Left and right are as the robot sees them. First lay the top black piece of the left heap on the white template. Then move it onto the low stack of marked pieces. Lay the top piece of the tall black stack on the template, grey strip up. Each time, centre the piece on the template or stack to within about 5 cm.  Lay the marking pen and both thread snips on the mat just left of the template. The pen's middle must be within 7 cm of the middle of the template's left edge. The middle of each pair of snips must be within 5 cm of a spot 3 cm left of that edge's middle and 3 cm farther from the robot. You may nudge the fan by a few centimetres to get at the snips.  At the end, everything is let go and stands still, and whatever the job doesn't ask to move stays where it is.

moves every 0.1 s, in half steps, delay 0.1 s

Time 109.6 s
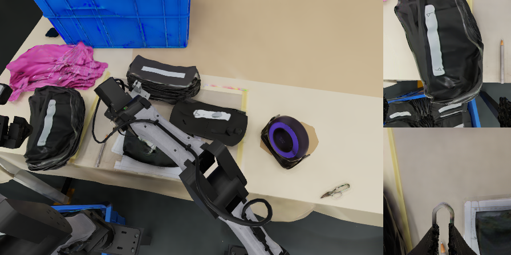C564 R439673340466583544581550469011 L390626314495589546597515481093

R400490521519472515490
R417490513512478514490
R440502503507482509490
R456518492501486506490
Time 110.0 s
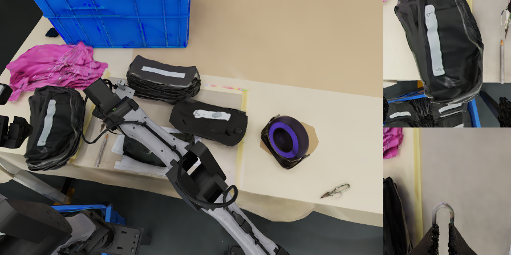C564 R428677345460579547582554479011 L390626314495589546597515481093

R467526485496486503490
R469524484497488505490
R467514485499488506490
R468504487499488508490
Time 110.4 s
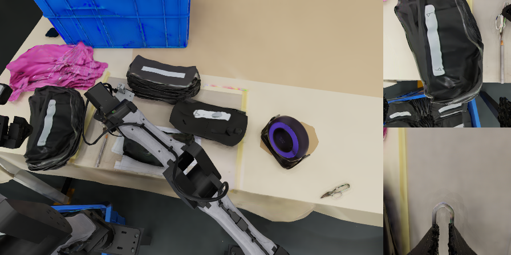C564 R427684345462581545584551479011 L390626314495589546597515481093

R468506487499488508490
R468514487499488506490
R468508487499488508490
R466498487501488508490
